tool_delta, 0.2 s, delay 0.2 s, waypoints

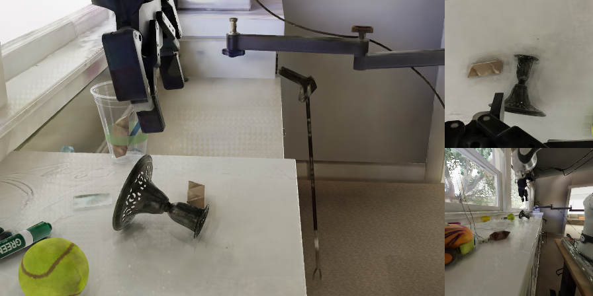R -57 178 570, 17 97 16, -14 19 -97, 88. Camera 344, 0 36 93, 100 0 0

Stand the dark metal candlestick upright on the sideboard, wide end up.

R478465540488505503500
